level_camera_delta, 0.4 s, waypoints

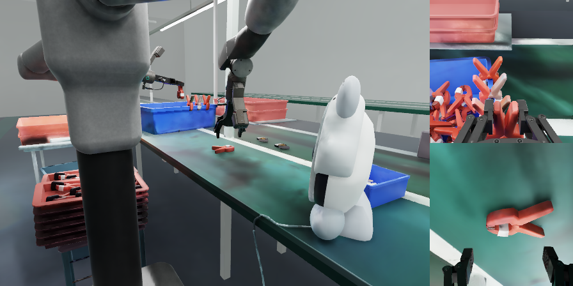R 49 177 887, -9 91 41, -98 0 -20, 71. L -164 7 1265, 81 21 55, 56 3 -83, 24. Camera 242, 0 23 97, 100 0 0

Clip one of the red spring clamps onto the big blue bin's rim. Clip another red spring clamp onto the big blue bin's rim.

R500500500500500500501 L501513520494490500476
